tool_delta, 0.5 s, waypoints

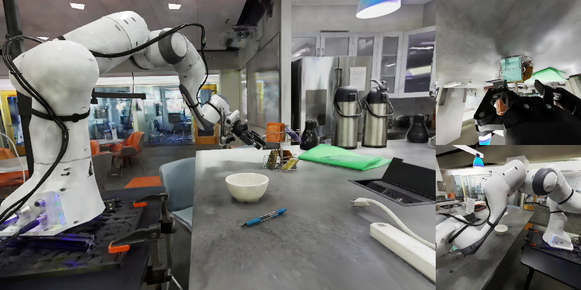R 202 180 1047, 73 58 -36, 47 -4 88, 76. Camera 276, -1 16 99, 100 4 0

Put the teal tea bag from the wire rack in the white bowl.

R501490525488501490500
